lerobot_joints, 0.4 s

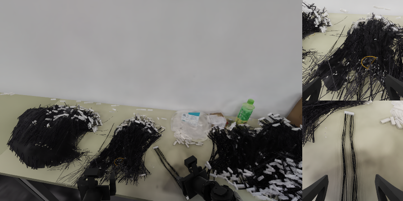R joints 16 -14 15 122 0 -51 13, 467 -82 85, 69 38 -62, 48 -88 0, 64. L joints -31 5 3 -127 5 25 -1, 451 259 124, 95 2 -32, 2 -100 -2, 87. Torso joints -310. Base. Camera 153 59 729, 79 0 -61, 1 -100 0
{"right_j1.pos": 15.6, "right_j2.pos": -14.0, "right_j3.pos": 15.0, "right_j4.pos": 122.1, "right_j5.pos": -0.1, "right_j6.pos": -50.9, "right_j7.pos": 13.3, "right_grip.pos": 71, "left_j1.pos": -30.6, "left_j2.pos": 4.8, "left_j3.pos": 3.5, "left_j4.pos": -126.9, "left_j5.pos": 5.2, "left_j6.pos": 25.3, "left_j7.pos": -1.1, "left_grip.pos": 96, "t1.pos": -310.0, "forward.pos": 0.0, "left.pos": 0.0, "turn_left.pos": 0.0}

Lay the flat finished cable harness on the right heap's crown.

{"right_j1.pos": 13.8, "right_j2.pos": -14.6, "right_j3.pos": 16.3, "right_j4.pos": 121.5, "right_j5.pos": -0.1, "right_j6.pos": -52.8, "right_j7.pos": 14.5, "right_grip.pos": 72, "left_j1.pos": -30.6, "left_j2.pos": 4.8, "left_j3.pos": 3.5, "left_j4.pos": -126.9, "left_j5.pos": 5.2, "left_j6.pos": 25.3, "left_j7.pos": -1.1, "left_grip.pos": 96, "t1.pos": -310.0, "forward.pos": -0.1, "left.pos": 0.0, "turn_left.pos": 0.0}
